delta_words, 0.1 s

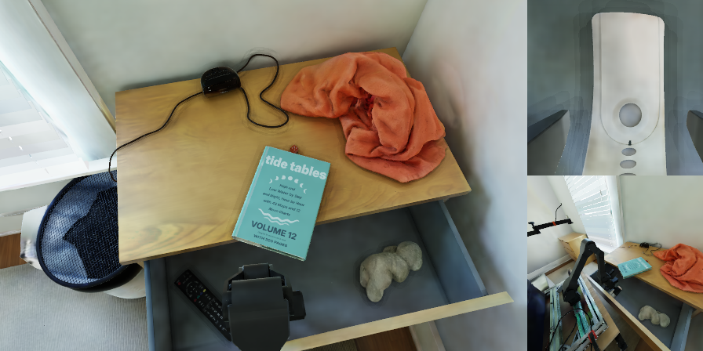R 2 937 119, 6 97 24, 99 -10 14, 71. Camera 753, 0 89 46, 100 0 0

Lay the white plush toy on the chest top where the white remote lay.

R right 3 up 51 near 13 tipnear 3 tipleft 5 open 15
